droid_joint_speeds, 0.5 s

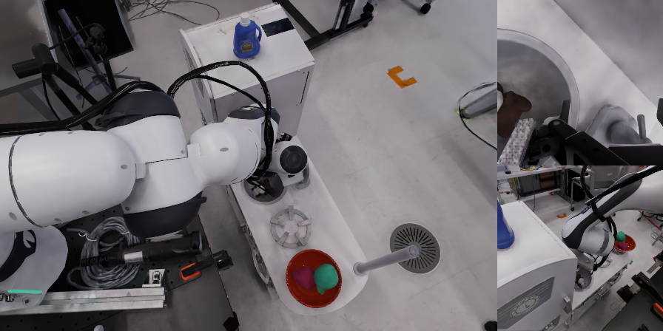R joints -6 94 24 -68 18 165 16, 634 200 55, 11 47 -87, 65 63 42, 83. Camera 379 -239 1046, 14 39 -91, 94 -34 0

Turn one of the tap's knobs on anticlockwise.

[0.07, 0.03, -0.06, 0.08, 0.15, -0.04, -0.08, 0.05]
